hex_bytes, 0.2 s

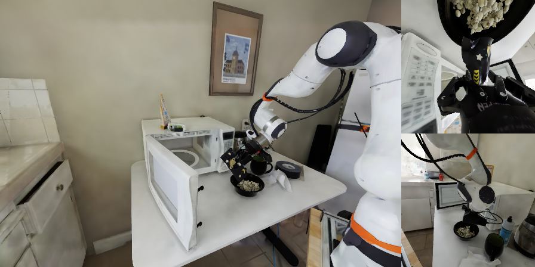R 187 396 744, -74 65 -16, 9 -15 -99, 62. Camera 544, 1 29 96, 100 -3 0

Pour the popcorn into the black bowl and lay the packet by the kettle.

8367D87768D067E82EBCD
